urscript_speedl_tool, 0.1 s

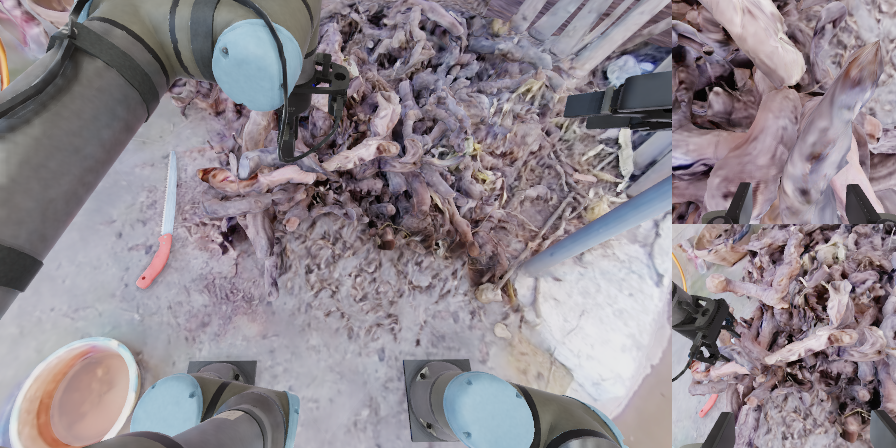R 281 222 256, -59 61 53, 81 49 33, 88. L -91 431 398, -13 99 4, -2 3 -100, 64. Camera 803, 1 89 45, 100 -1 0

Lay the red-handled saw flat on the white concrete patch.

speedl(in_tool([0.000, 0.000, 0.000, 0.00, 0.00, 0.00]), a=5) # right
rq_move(0) # right
speedl(in_tool([0.003, 0.004, -0.058, 0.00, 0.00, 0.00]), a=5) # left
rq_move(69) # left
